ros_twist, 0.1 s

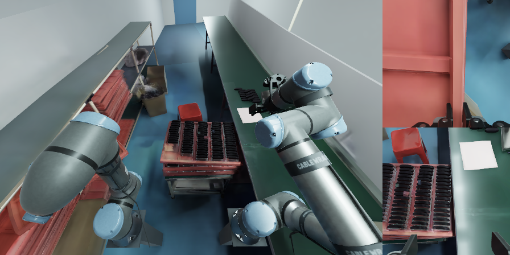R 381 -370 431, 48 -2 -88, -2 -100 1, 87. L 196 619 53, 7 7 -99, -65 -75 -10, 15. Camera -110 -53 902, 66 2 -75, -1 -100 -3

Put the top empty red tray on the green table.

right_twist: {linear: {x: 0.000, y: 0.000, z: 0.000}, angular: {x: 0.00, y: 0.00, z: 0.00}}
right_gripper: {position: 0.087}
left_twist: {linear: {x: 0.183, y: -0.211, z: 0.014}, angular: {x: -0.01, y: 0.02, z: -0.71}}
left_gripper: {position: 0.000}
